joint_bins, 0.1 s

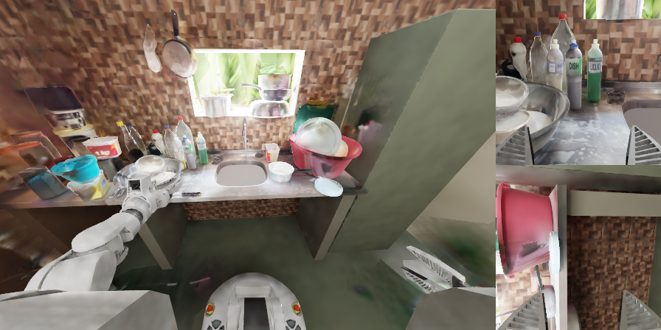R joints -121 -17 60 -88 108 -65 21, 128 -532 149, 95 17 -28, -27 -5 -96, 80. L joints 99 -2 -24 -153 -9 48 -10, 375 377 308, 97 12 -23, 12 -99 -1, 104. Base. Camera -117 27 678, 86 0 -50, 0 -100 0

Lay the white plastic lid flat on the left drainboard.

128 128 128 128 128 128 128 170 128 128 128 128 128 128 128 220 132 129 128
